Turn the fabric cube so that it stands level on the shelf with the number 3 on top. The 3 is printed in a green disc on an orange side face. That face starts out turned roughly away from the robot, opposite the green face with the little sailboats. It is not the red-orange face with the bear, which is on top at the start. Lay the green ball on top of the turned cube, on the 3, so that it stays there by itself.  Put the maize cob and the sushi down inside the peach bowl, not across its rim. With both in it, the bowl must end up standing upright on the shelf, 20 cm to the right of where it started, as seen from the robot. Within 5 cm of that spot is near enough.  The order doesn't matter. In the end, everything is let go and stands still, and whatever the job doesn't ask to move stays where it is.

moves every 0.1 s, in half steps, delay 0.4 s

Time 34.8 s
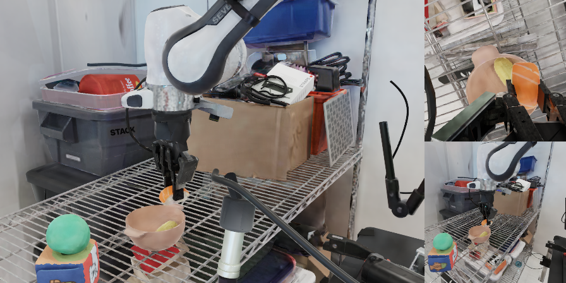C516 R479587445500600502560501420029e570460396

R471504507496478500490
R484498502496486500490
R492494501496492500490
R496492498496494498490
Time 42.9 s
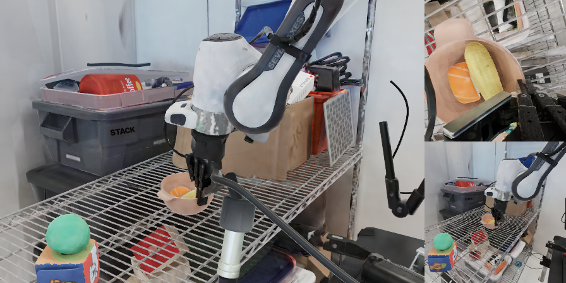C516 R496596461488598518552521417004e576459400

R500536502494504499496
R494520497
R494506499
R496498500
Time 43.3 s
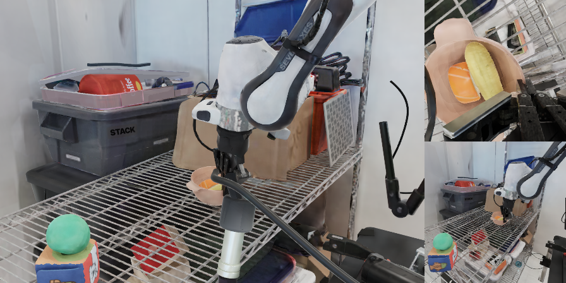C516 R508599473492598519542521412004e580461403

hold
hold
hold
hold
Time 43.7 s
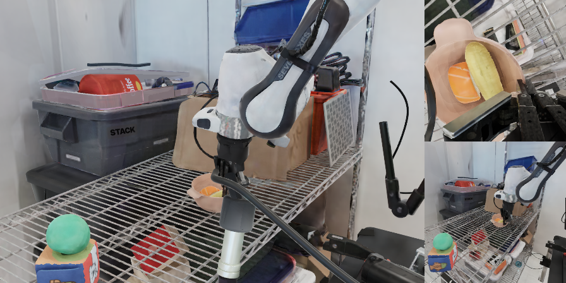C516 R508602474492598518541520411004e580464405

hold
hold
R502500498498498498526
R502500500500498498526
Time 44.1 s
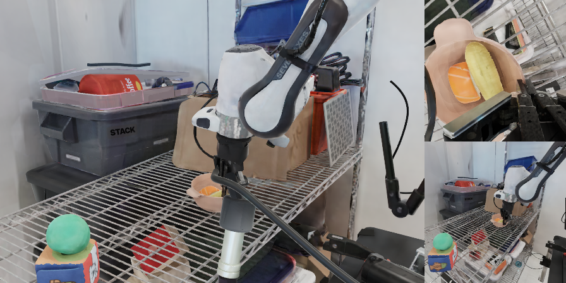C516 R508602474492598518540519410004e580464405

R502500500500498500525
R502500498500500500515
R505482494500500500505
R507462491
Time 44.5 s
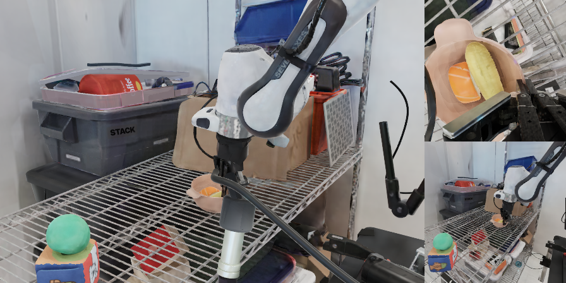C516 R508602473492598517540519410010e579464404

R516436482
R525412471
R539408458
R550412451
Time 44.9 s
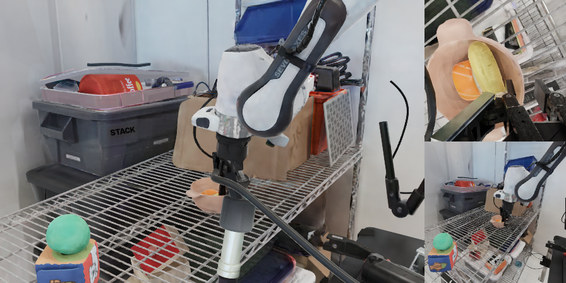C516 R508602474492598517541519411030e580463404

R549434453
R545452455
R534470463
R523482470
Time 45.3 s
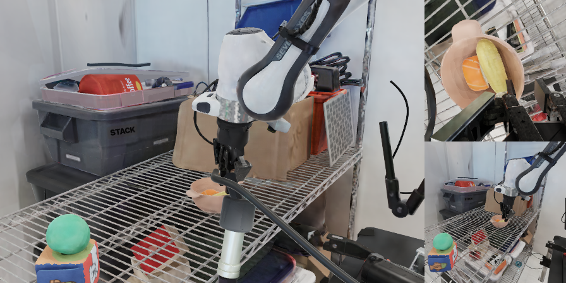C516 R509593473492598518540520411030e582458401

R515488475
R510492479
R510492483
R507490487
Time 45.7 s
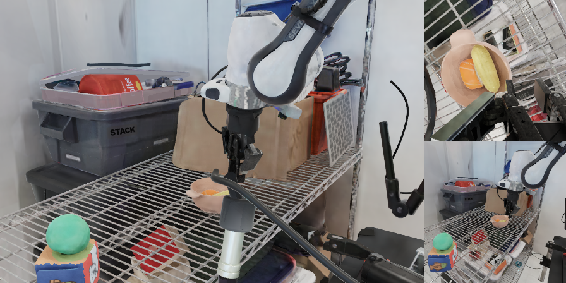C516 R513586470493598518540520411030e585451397

R507490493
R502494496
hold
hold
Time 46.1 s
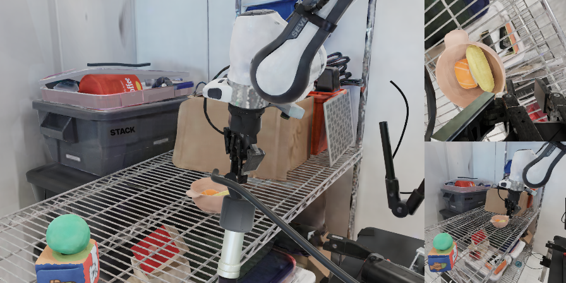C516 R514586468493598517541519410030e586449396

R496502502
R496502504
R496502504
R496502504
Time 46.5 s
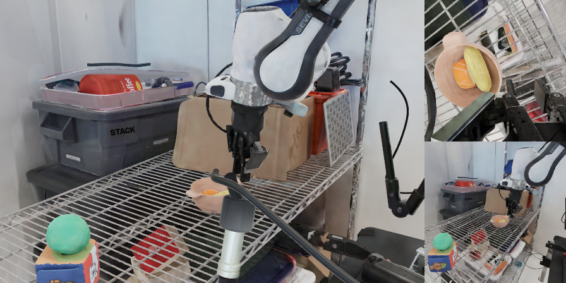C516 R515585467493598517541519410030e587448396

R498504502
R498504502
R498504502
R498504502
R498504502
R498504502
R498504502
R500504502
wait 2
R500500504
R500498504
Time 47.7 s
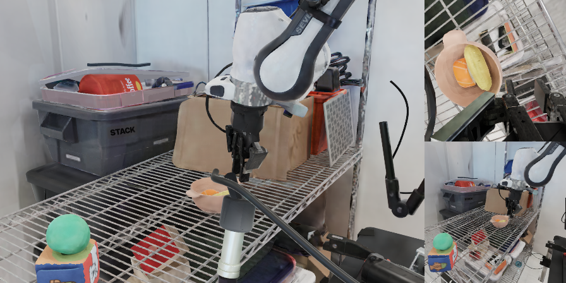C516 R515585467492598517541519411030e587448396

R500498504
R500498504
